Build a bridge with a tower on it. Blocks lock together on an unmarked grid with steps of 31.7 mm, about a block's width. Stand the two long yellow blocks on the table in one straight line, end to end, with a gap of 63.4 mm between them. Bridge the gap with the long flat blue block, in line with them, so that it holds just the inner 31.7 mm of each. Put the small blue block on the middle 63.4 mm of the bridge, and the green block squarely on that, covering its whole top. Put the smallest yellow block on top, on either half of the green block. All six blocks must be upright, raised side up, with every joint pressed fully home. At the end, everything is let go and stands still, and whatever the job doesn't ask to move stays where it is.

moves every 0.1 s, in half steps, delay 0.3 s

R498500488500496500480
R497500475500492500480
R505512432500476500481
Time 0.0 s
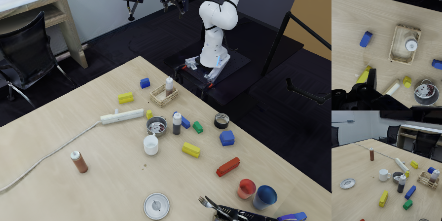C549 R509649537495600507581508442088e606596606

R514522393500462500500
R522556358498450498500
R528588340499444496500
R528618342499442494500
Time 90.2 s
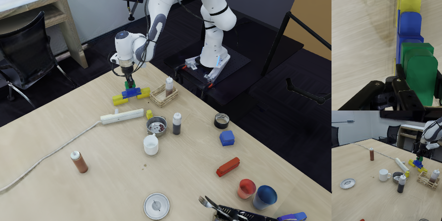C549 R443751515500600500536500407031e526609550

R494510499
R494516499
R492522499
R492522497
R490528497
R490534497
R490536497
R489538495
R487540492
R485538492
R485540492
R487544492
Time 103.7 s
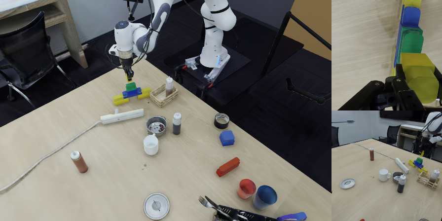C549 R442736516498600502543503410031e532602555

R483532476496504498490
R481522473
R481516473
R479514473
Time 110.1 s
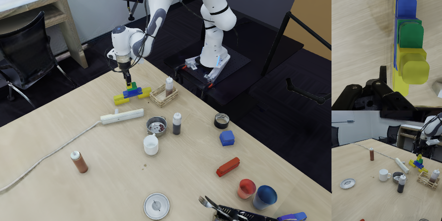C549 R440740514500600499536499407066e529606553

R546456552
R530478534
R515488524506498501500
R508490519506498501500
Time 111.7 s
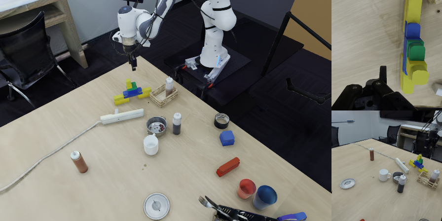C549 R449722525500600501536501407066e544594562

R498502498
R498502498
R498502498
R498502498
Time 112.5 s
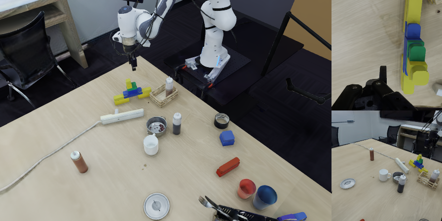C549 R450722525500600501536501407066e544594562

hold
hold
hold
hold
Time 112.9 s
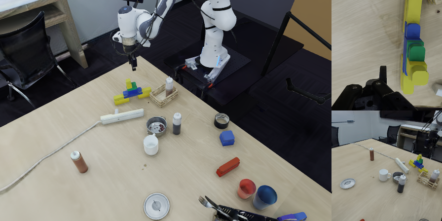C549 R450722525500600501536500407066e544594562

done
